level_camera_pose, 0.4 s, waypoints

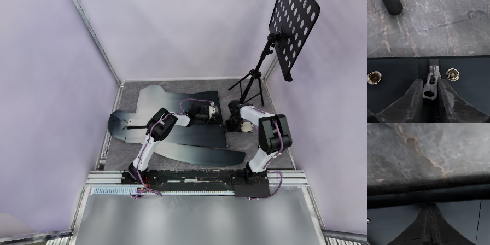R 230 916 453, -4 100 -2, -10 -3 -99, 0. L 191 910 525, 97 26 -1, 0 -3 -100, 11. Camera 944, -3 87 50, 100 3 0
R558729363496600498490497401000 L548728381597526499500497400011

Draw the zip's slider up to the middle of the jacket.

R558732362500600496489496401000 L542728381597525500500498400000
